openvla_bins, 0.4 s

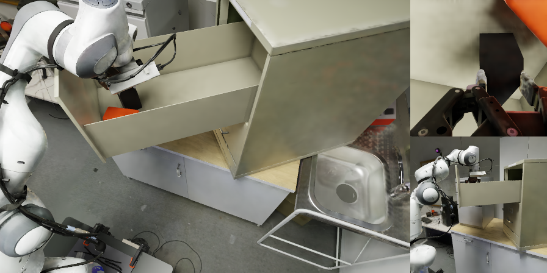R -261 -155 786, -17 30 94, -85 44 -30, 50. Camera 1115, 2 -56 -83

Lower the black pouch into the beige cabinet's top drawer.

128 128 128 129 129 129 255
